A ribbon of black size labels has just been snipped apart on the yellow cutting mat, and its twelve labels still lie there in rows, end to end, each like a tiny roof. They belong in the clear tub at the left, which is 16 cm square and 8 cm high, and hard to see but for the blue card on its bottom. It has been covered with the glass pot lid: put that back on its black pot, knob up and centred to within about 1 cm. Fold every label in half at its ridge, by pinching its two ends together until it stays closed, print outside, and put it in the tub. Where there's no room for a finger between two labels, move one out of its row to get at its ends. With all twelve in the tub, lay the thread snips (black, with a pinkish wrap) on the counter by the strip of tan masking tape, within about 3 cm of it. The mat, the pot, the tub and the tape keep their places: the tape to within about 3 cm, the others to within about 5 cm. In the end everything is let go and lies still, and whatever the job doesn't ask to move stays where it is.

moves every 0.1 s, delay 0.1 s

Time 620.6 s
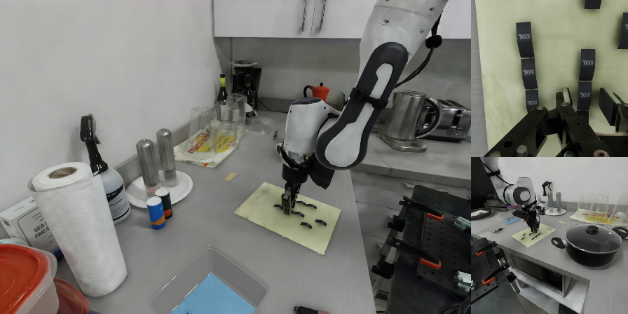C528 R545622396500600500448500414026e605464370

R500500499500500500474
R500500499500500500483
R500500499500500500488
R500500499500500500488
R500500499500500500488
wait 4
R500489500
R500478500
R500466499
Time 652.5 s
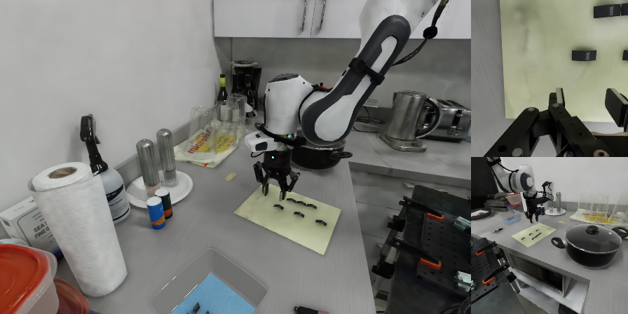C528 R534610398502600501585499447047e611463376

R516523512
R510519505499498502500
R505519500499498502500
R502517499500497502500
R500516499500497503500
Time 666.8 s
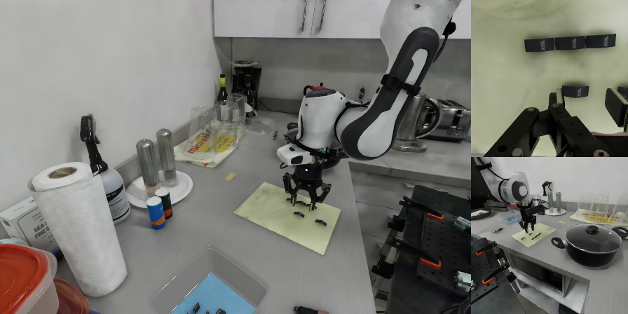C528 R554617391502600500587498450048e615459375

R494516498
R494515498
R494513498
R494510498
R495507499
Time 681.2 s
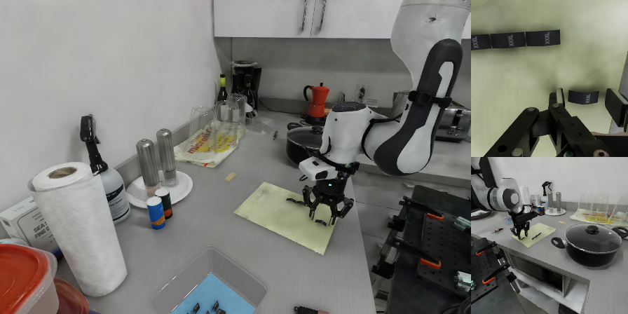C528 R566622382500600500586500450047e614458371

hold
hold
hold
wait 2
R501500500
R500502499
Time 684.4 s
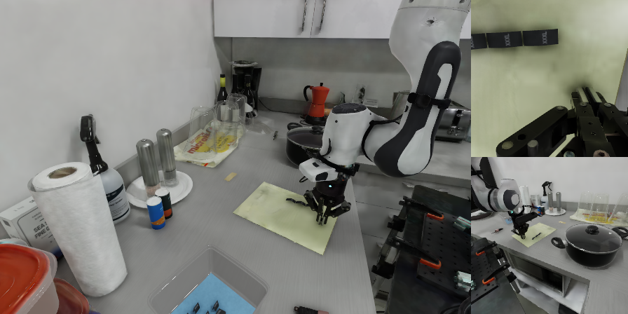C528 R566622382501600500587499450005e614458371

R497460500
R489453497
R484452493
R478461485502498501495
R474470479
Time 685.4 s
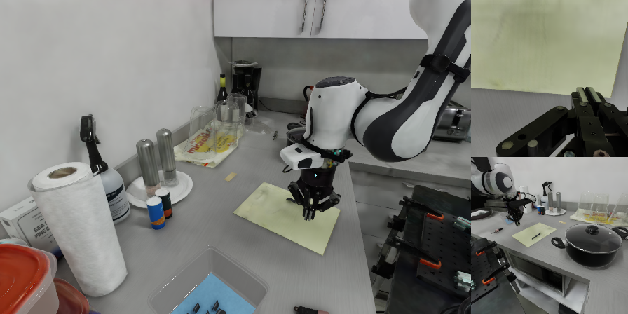C528 R546604366501600501587500450005e618452362

R457491476
R456493476
R456494476
R456494475
R455494475
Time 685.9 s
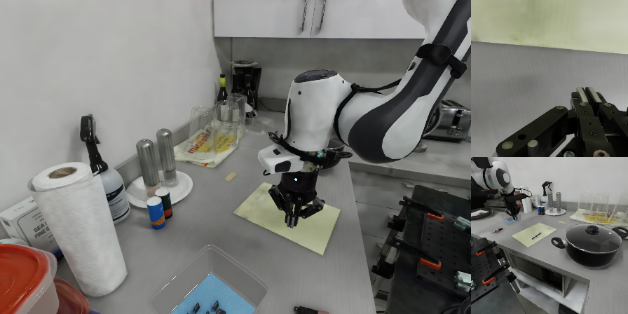C528 R533601357501600501587500451005e614454359

R455494475
R454495475
R454495476
R454497476
R454498476
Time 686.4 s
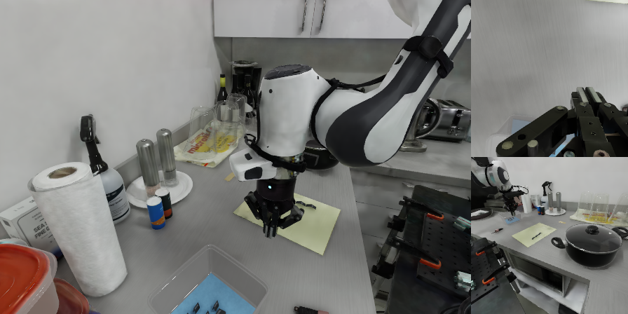C528 R519598346501600501587500450005e607458357

R453499476
R453500476
R452501476
R452502477
R451506479
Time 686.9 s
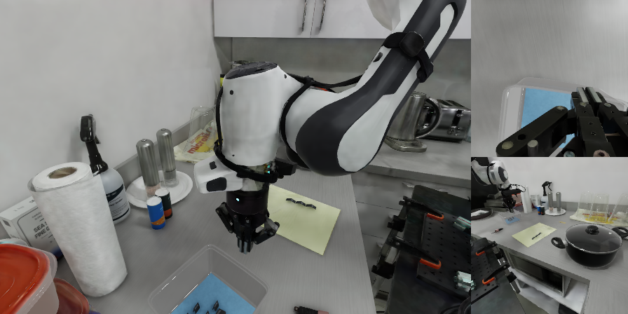C528 R503597333501600500587499450005e597465355

R451510480
R454521484
R459529489
R468528497
R476530504
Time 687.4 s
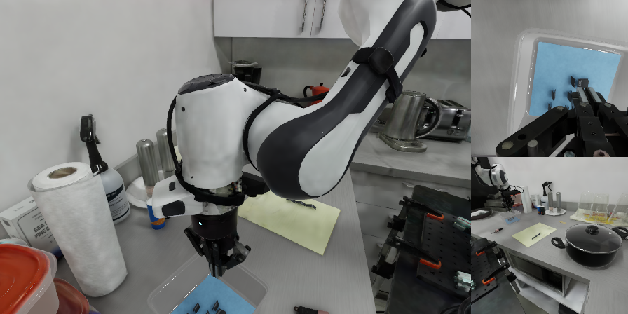C528 R492602324502600498586498450005e589474352

R482527509
R486524511502500502495
R487520511502500503495
R487517510502500503495
R487514509502500504495
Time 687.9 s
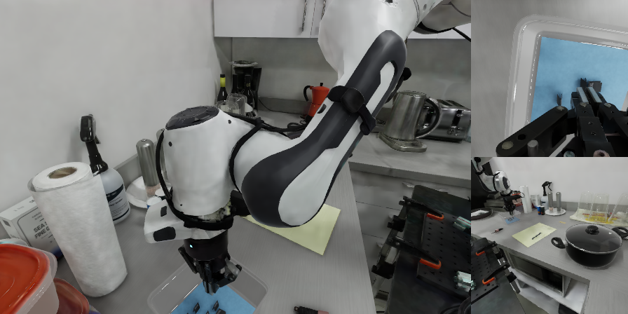C528 R491611324504600498586496449005e584481352

R487512509502500504495
R487511509502500504495
R488511509502499504495
R488511509502499504495
R488508509502499504495
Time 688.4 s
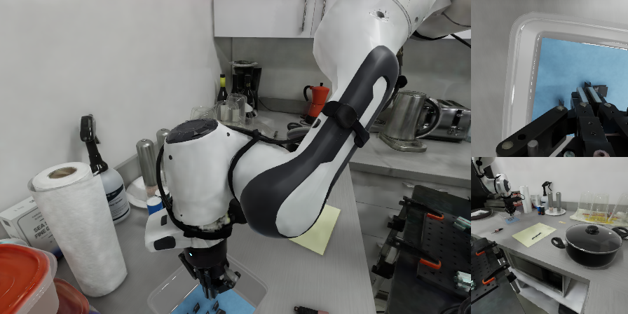C528 R491615323503600499586496449005e583483352

R488506509502500504495
R488503510502500504495
R488502510502500504495
R489501510502499504495
R489501510502499504495
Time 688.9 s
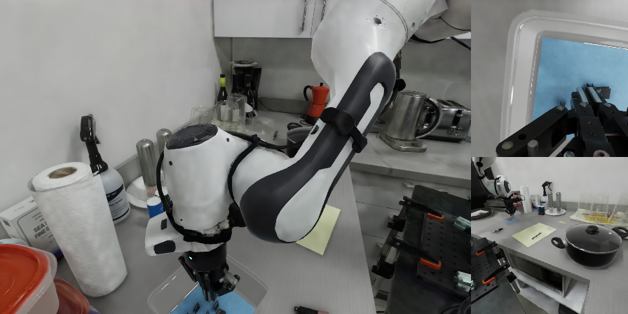C528 R490616324503600499586497449005e582484352

R491501508
R494501505
R497501502
hold
hold
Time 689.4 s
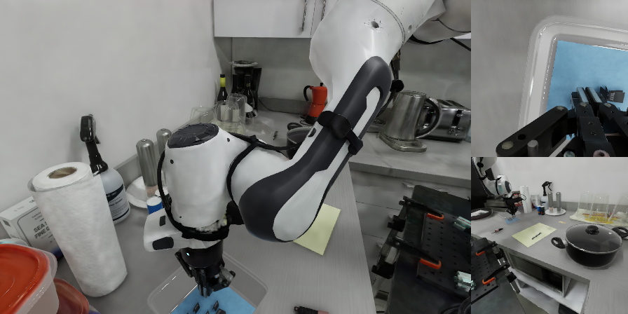C528 R487616326500600501586500449005e582485351

hold
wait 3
R501498500500500499514
R501496500500500499512
R501486500500500499511
R501477500
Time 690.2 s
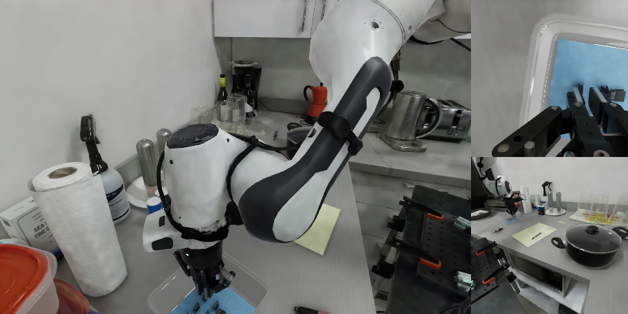C528 R487616326499600501586501449018e582484351

R505464502500501499500
R510452504500502498500
R521449513499506498500
R532451521498509497500
R544464529498512496500
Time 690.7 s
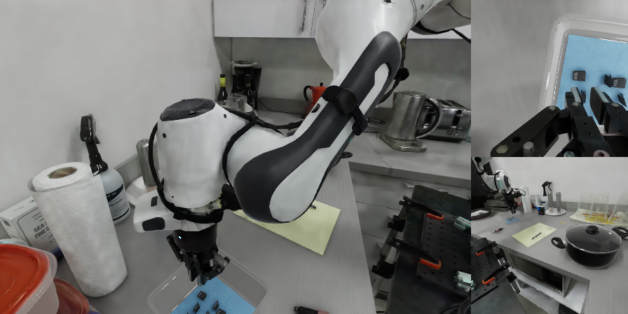C528 R485603330497600502583504445017e587478352

R552475534498514496500
R555485535498516496521
R554491533498517497521
R552493533498517498518
R551495533498518499510
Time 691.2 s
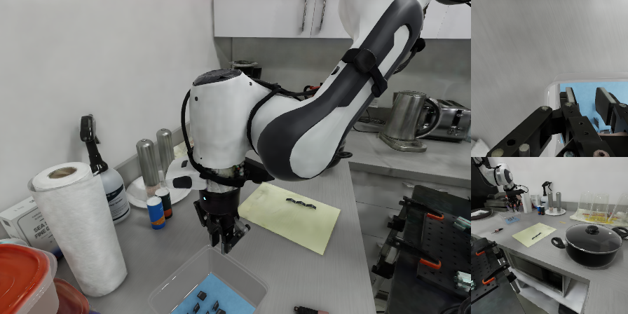C528 R497600343500600502573502432036e594469356

R551495533498519500500
R548495531498519500500
R548496531498520500500
R548496531498521499500
R543496526498519499500
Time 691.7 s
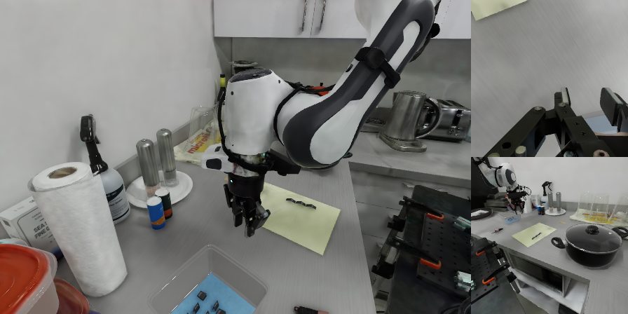C528 R510601356500600501555501416038e601463359

R543496527498520500500
R543497528498521500500
R540497524499519500500
R541498526499520500500
R542498526498521500500
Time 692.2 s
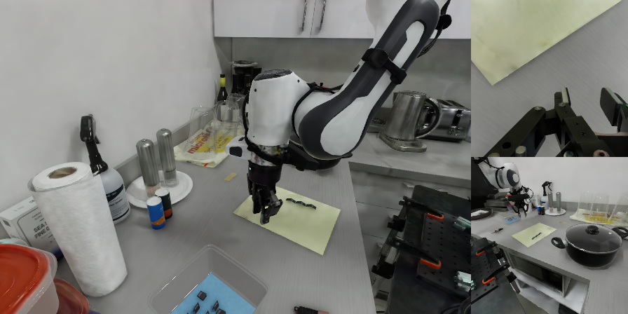C528 R520603368500600502534502406038e606459361

R539497522498519500500
R540498525498519500500
R541498527499521500500
R538498523499519500500
R539498524498520500500
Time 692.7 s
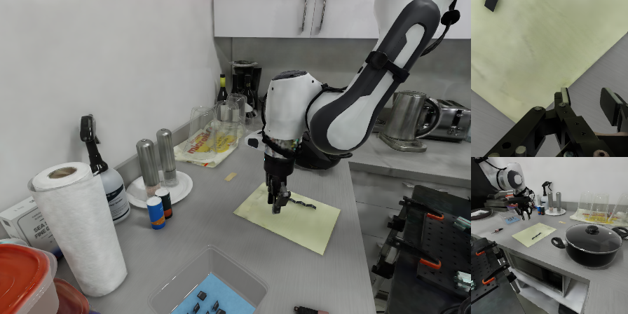C528 R531605380500600502510502401038e610457363

R540498525498521500500
R537498522498519500500
R539498524498519500500
R540499525498521500500
R537499521499519500500
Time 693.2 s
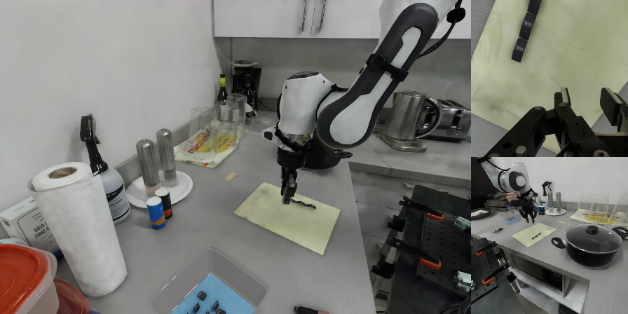C528 R541606391501600501487501401038e613456365

R537502523499519500500
R538505523499520501500
R535506520498519501500
R532514517498517500500
R526519511498514500500
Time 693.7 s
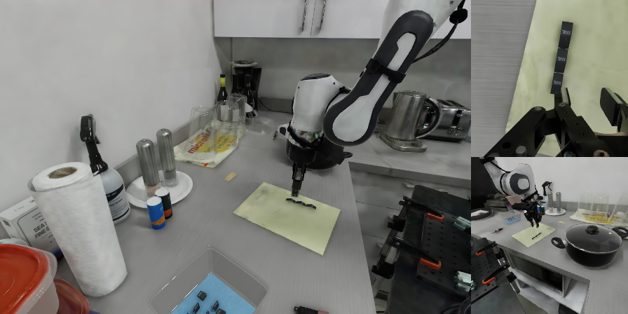C528 R552609404500600502464502407038e615456368

R521523507498511500500
R514520501498508500500
R510520497497505500500
R507518496498503500500
R505517496498502500500
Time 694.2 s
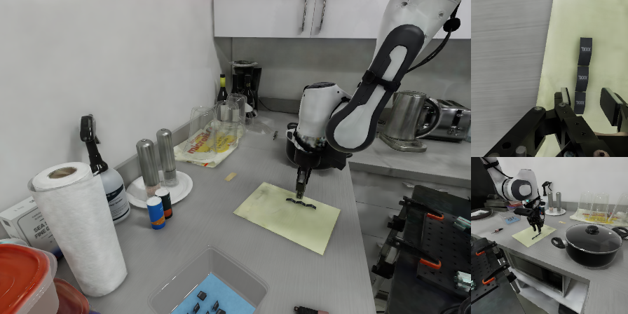C528 R556615405501600502458502409038e613459371

R504516497
R504515497
R503514497
R503513497
R503510497
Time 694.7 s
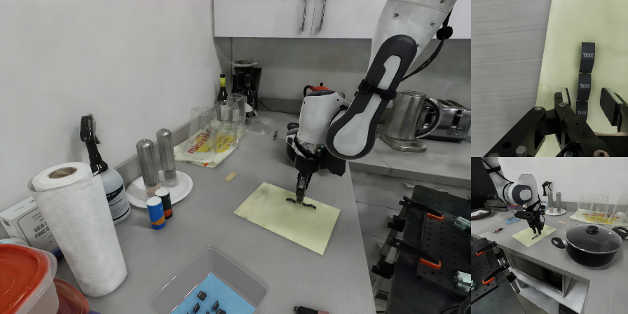C528 R556620405500600501457501410038e611461373

R503507498
R503505498
R503503498
R503503497
R503503497
R503502497
R502502497
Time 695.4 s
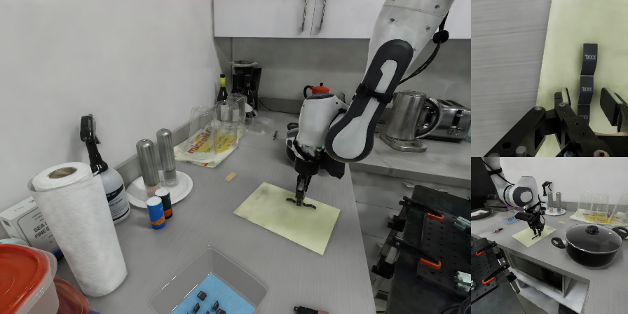C528 R557621405501600501457501410038e610462373

R502501498
R501500498
R501499498
R500499498
hold
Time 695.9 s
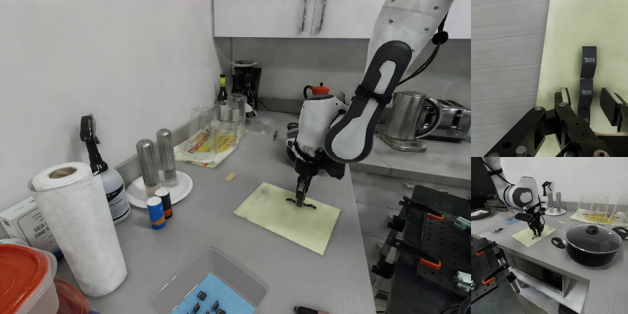C528 R557622405501600500456500410038e609463374

R501500499
R501502499
R501502500
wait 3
R500501501500500501462
R500501501500500501462
R501501500500500501464
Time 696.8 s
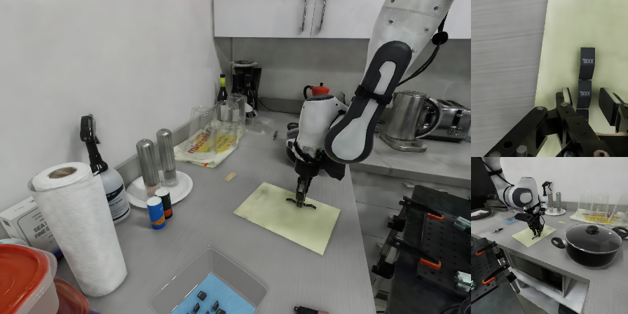C528 R557622404500600500456500410026e609463374

R501501500500499500474
R501500501500499500483
R501500501500500500488
R501500501500500500488
R501500501500500500488
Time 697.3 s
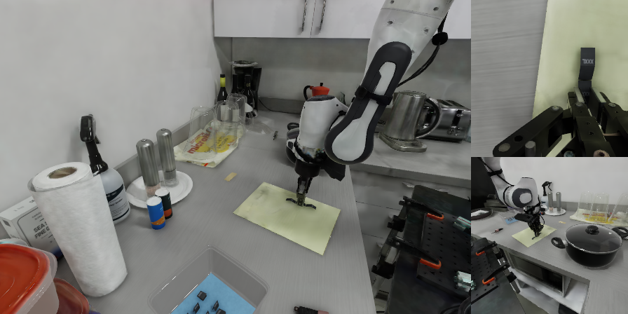C528 R557622405500600500456500410012e610462373

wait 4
R500489500
R500478500
R500466499
R500455497
R497459486
R495466477
R494486472
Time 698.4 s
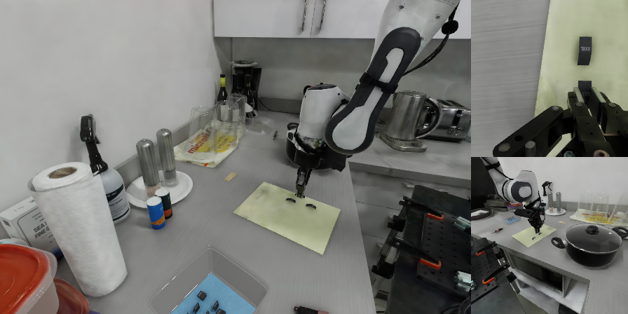C528 R555613405499600501457500410012e613459371

R495501472
R496509476499502498490
R496513483
R495515491
R496516495
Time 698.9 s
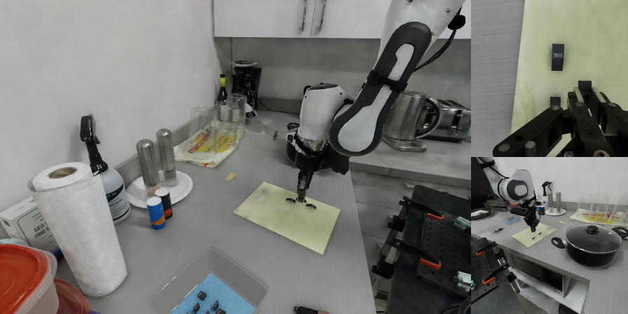C528 R554615398500600500458500409012e613458369

R496514498
R495513499
R493511500
R492511500
R492510500
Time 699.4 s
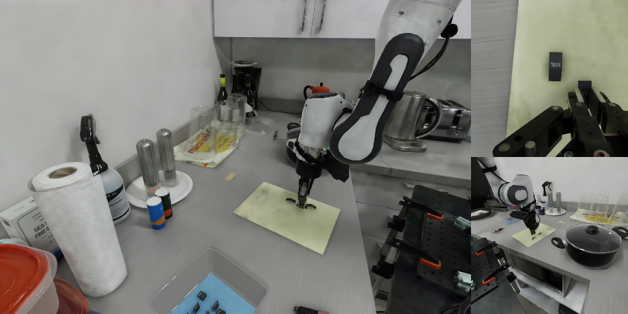C528 R555620397500600499457499410012e610460370

R492507500
R492505501
R492502501
R492501501
R493500500
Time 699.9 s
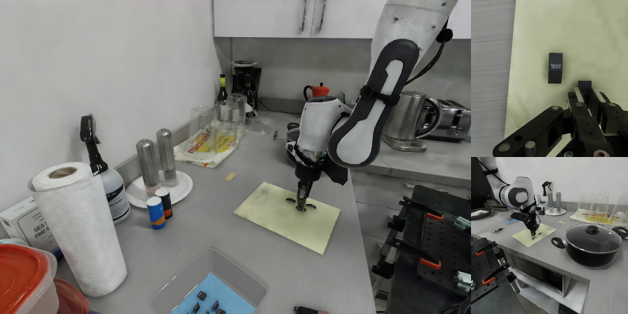C528 R555621397500600499457499410012e609462371

R493500500
R494501500
R497501500
hold
hold
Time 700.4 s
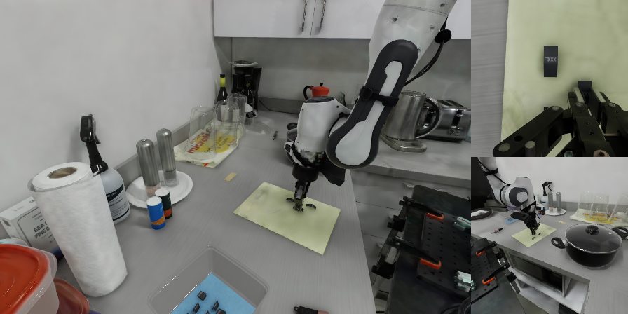C528 R553622397500600500456500410012e608462370

hold
hold
hold
hold
hold
R500498499499500500516
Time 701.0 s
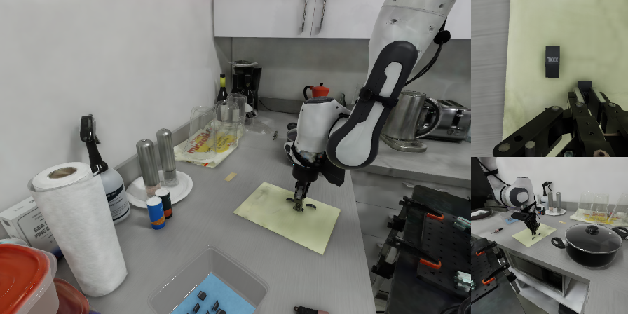C528 R553622397500600500456500410012e608462370

R500497499499500500516
R500484499499500500516
R500471499499500500508
R501461499499492500520
R502454499500483500519
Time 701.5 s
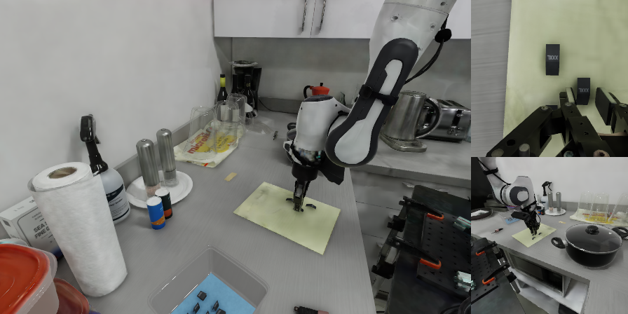C528 R552617398501600500459500409031e610460370

R504463499500464500519
R507475498500448500514
R509486497499437500506
R509493497499433500500
R508496498499431500500
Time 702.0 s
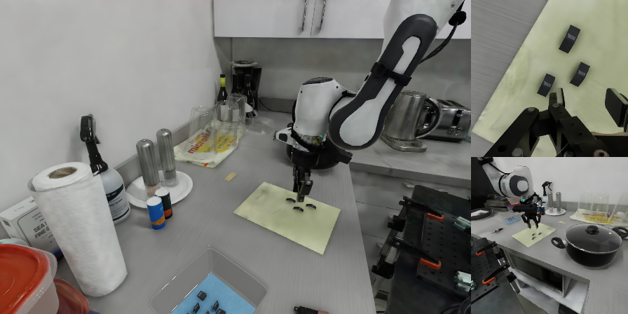C528 R551610398501600501515501401047e616456370

R506496498499430500500
R505497497498429500500
R503497496498429500500
R502509497498449501500
R501519497499469501500
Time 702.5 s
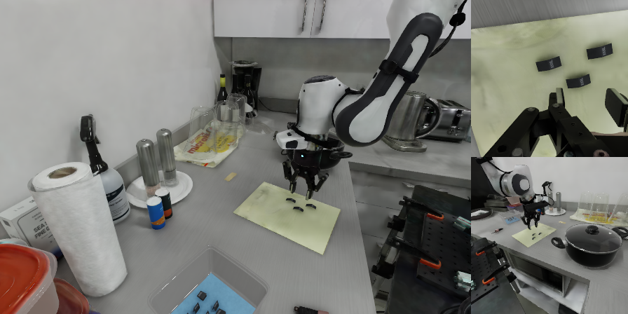C528 R553610398502600502585499447047e619457374

R500523496498485501500
R496524496498492502500
R493522499498495503500
R492519500499496503500
R492517500500497503500
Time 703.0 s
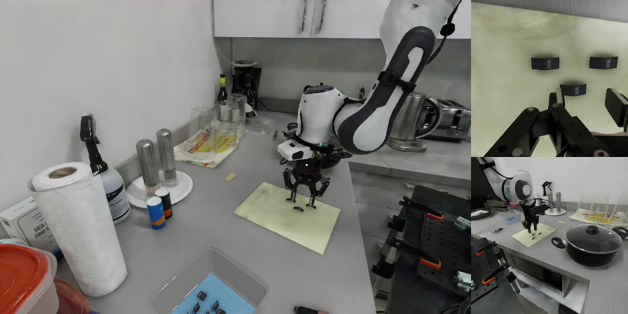C528 R555617397503600500589498454047e617460378

R492514499500497503500
R492513499500498503500
R492512499500499503500
R492509499500500503500
R493506498
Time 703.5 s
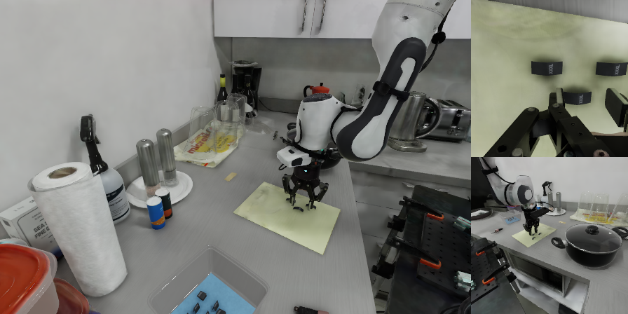C528 R555621398503600500590498456047e615463380

R493503498
R493502498500500503500
R493501499500500503500
R493501499500500503500
R494501498
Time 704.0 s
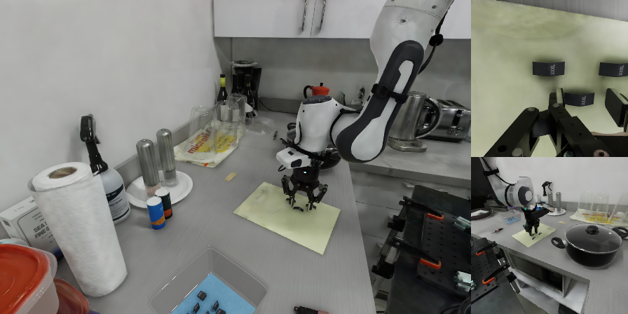C528 R554622397501600500590499456047e614464380

R496501499
R498501499
hold
hold
hold
